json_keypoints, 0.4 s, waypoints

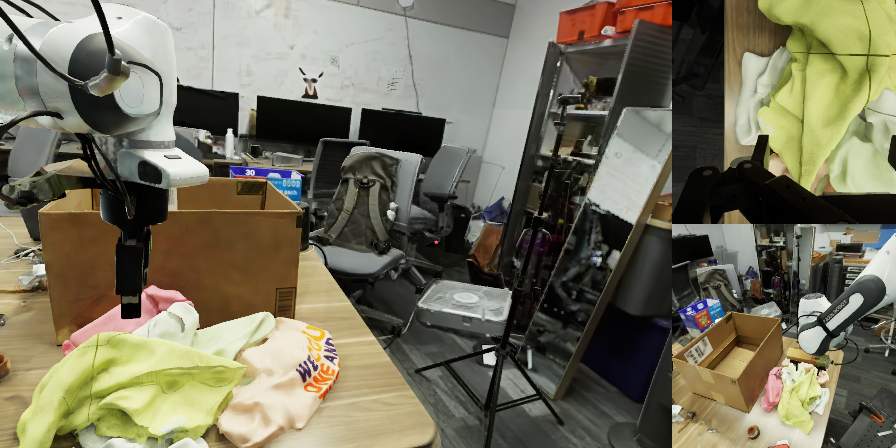R 430 43 203, -2 4 -100, 87 50 0, 84. Camera 15 -262 465, 95 11 -28, 14 -99 10
{"arm": {"points": [432.4, 38.0, 322.5, 384.6, 17.4, 202.5, 474.5, 69.3, 202.7]}}

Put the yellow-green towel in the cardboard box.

{"arm": {"points": [448.0, 51.1, 310.2, 401.1, 29.6, 190.0, 495.4, 73.2, 190.3]}}
